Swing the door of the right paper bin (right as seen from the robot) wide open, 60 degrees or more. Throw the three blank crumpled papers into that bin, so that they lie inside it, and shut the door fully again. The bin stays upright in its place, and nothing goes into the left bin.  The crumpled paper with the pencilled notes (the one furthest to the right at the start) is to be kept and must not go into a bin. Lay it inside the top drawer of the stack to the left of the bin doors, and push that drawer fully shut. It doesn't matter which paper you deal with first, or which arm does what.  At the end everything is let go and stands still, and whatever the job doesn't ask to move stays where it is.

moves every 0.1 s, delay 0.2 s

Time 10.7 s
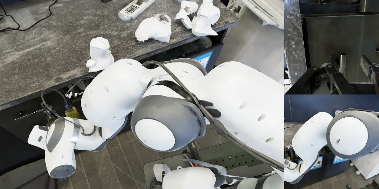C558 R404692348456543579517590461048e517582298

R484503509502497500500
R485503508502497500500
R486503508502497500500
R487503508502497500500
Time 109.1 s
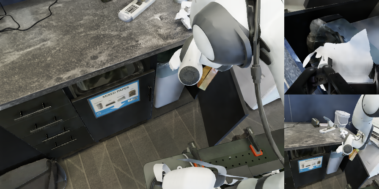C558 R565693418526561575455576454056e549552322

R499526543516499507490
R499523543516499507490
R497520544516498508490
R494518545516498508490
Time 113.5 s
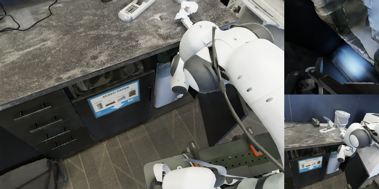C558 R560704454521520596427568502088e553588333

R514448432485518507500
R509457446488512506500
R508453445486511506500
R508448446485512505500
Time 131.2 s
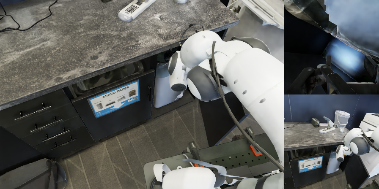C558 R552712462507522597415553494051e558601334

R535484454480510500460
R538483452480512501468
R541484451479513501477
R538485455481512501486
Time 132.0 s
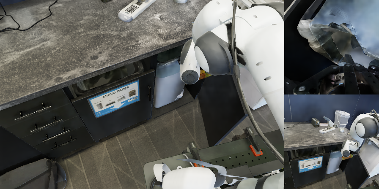C558 R569709445520553583412547491000e560578335

R533486470481514508500
R537486471480515511500
R542485473481516513500
R545486473482514514500
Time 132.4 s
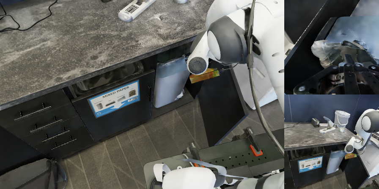C558 R579708438526567569409540495000e566571337

R545488472484512514500
R536490475487510512500
R535491475489508512500
R533492475490507512500e517493500
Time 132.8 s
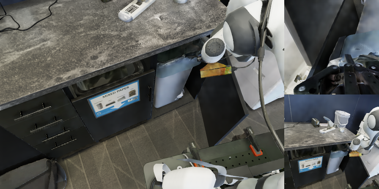C558 R593706431525581553404527503000e574567338

R536493474490507513500
R540494474491507513500
R541496475492506513500
R538498478493505513500
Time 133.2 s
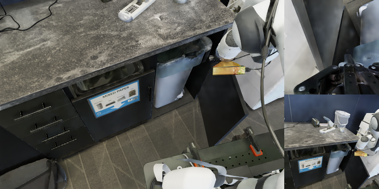C558 R605705424518589541402516509000e580567339

R525499488496504510500e516513504
R526500490497504510500e520515503
R526501490497503510500
R531502487496503512500
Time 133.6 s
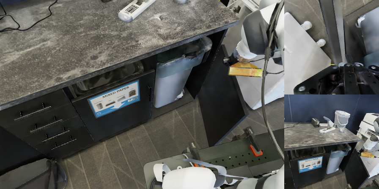C558 R618704416510594533401506514000e587570340

R525500492498502510500
R528503490498502510500
R527506488497501511500
R530508484497500512500
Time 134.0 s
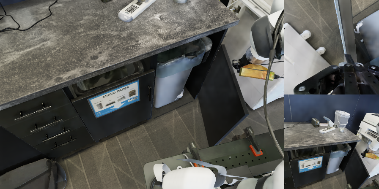C558 R628705410502596527402497518000e596575340

R523507490498499509500
R521512487498497510500
R518517485498495510500
R518522481498493512500
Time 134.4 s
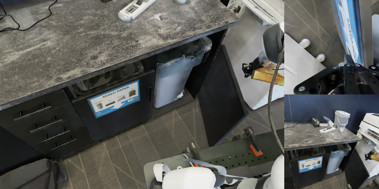C558 R636708403493597524403488521000e606582339

R513517488499494509500e539531488
R507523488500492509500e539533485
R501527490502491509500
R499531489502489509500
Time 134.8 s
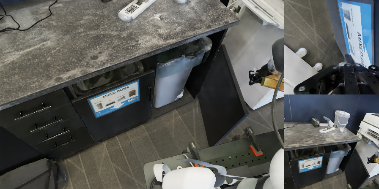C558 R642716395484597519404480518000e616591337

R498524493502491507500
R482514496503495506500
R466503500504498505500e503480501
R459495503505500504500e498465505
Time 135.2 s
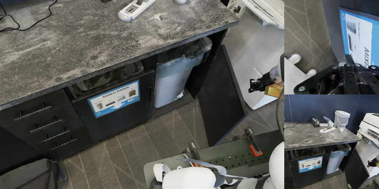C558 R642725390476595518404474512000e622598333

R461491503504502502500
R462487499503503501500
R461485498503504501500
R454486499503505502500
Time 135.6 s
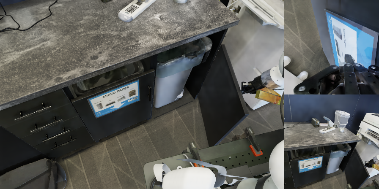C558 R630727391472594521406469512000e622595334

R449487500503506502500
R454487499503506502500
R454487501503506501500
R456487502503507501500
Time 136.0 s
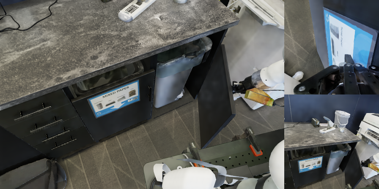C558 R616727392470592524407466515000e621588335

R462488502502506501500
R462488503502506501500
R462489505502506500500
R466490504501506500500
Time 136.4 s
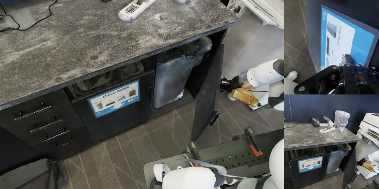C558 R602726395469590529409462519000e621582335

R464491504500505500500
R463492505500505500500
R468493506500504498500
R466493511500504499500
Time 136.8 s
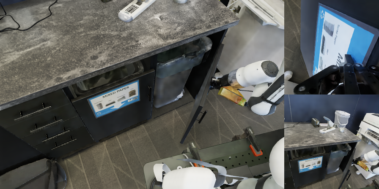C558 R592725398468588534412459523000e620580335

R464492515501504499500
R471491516502504499500
R472492519503504499500
R472493522503505500500e472497506
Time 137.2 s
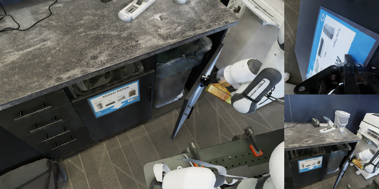C558 R580725403468588536414458527000e611580338

R477495521503504500500e477499504
R476496526503505500500
R476498531503505500500
R478500531503505500500
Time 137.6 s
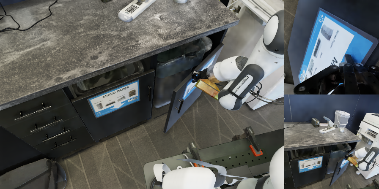C558 R569723410468586540416455530000e602580340

R476502535503505500500
R477504537503506500500
R479505536502506500500
R486506527501505499500
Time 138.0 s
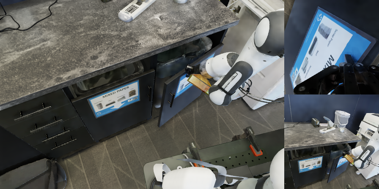C558 R562722417468584543417453531000e598582341

R489506524501505499500
R492506522500506499500
R494506519500506500500
R494506518500505500500
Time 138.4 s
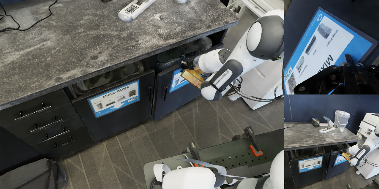C558 R556722426469583547419451532000e595585341

R496506516499504499500
R497506514499504499500
R498505512499504499500
R498505511499503499500
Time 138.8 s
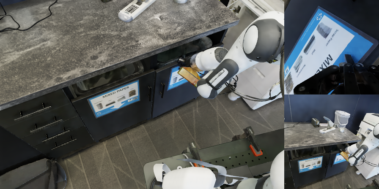C558 R554722430470582548420451534000e594588341

R499505510499503499500
R498505511499503499500
R498504511499503500500
R498502511
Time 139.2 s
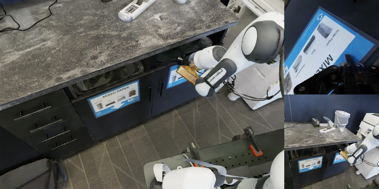C558 R553723431470583548420451534000e593589341

R498501511
R498500511
R498500511
R498500511
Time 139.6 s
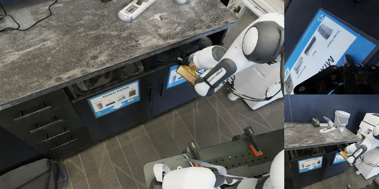C558 R553723431470583547420451536000e594589341

R498499511
R498499511
R498499511
R504495498
R510490485
R515486475
R521475460499502499540
R525464451498502498540
R526449450498503497540
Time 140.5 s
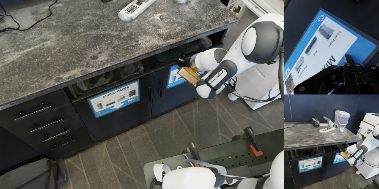C558 R555722428468581549421449533003e593586341

R526437452497503497540
R525429454497503497540e495412483
R524426455497503497540
R520443464497503497540
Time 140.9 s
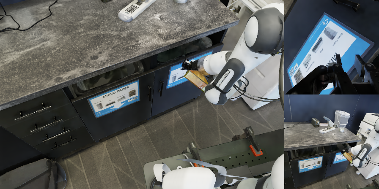C558 R560710417468581549421448533039e591573340

R515463471497502497540
R511480479498502497531
R509491484498501497523
R510495489499501497514
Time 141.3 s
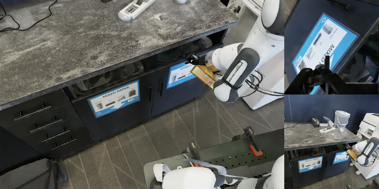C558 R563697412469582549421449535070e591559337

R510495492499501497505
R508494496500501497500
R505495498
R502496499
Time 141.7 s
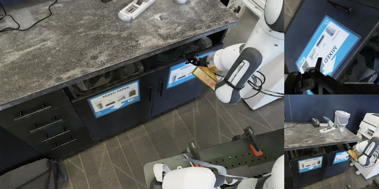C558 R564697409470583548421450536088e591557336

hold
hold
R500502501
R500503501
